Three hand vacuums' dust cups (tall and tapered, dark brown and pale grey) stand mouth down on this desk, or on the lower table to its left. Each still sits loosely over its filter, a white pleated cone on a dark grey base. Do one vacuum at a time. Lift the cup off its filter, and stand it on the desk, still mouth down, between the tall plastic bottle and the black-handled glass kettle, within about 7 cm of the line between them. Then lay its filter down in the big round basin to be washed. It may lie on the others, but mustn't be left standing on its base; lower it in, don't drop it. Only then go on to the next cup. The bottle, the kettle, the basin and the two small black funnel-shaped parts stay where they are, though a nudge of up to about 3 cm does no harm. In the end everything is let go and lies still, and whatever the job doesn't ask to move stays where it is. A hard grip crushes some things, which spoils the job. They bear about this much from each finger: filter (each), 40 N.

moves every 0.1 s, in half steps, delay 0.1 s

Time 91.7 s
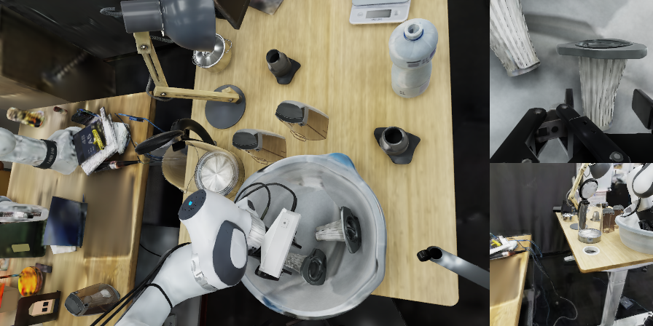C562 R444702231526590466469474409064e432557169

R493504498
R495500497
R498498499
R498496499
R498496499
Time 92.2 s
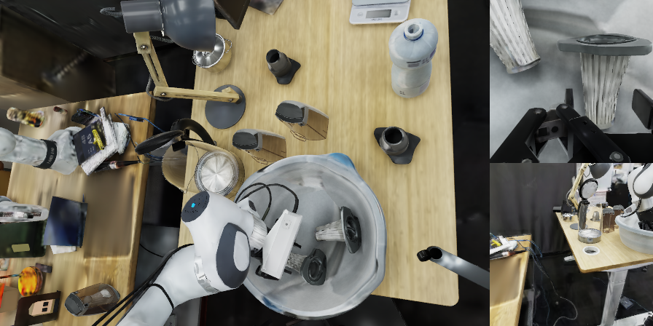C562 R444703231525591466469475408064e433557169

R498496499
R498496499
R499496498
hold
hold
hold
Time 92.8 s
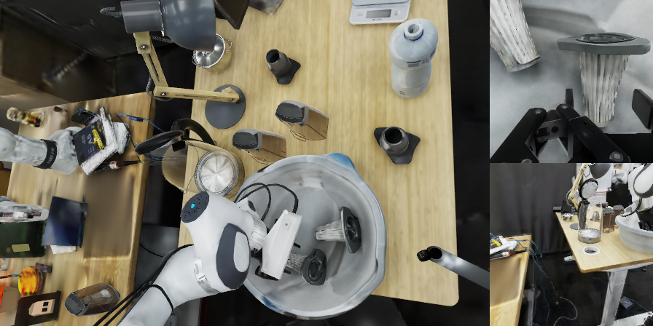C562 R443702230524591467469475408064e434557168

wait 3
R500494500
R500486500
R500442500
R498400499
R477368494
R453352491
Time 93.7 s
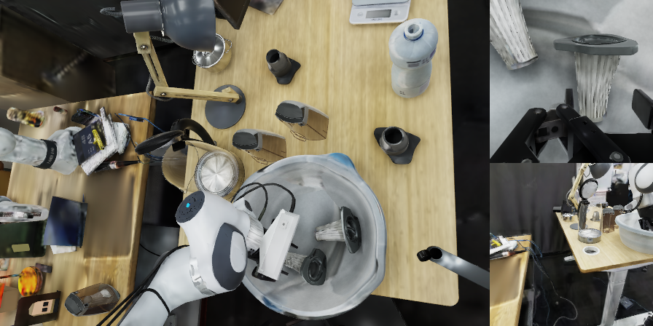C562 R442694230523591466470474408064e438555163

R433374485503504495500
R421400482502502493500
R421426480502502491500
R421446480499502490500
R418458483498504488500
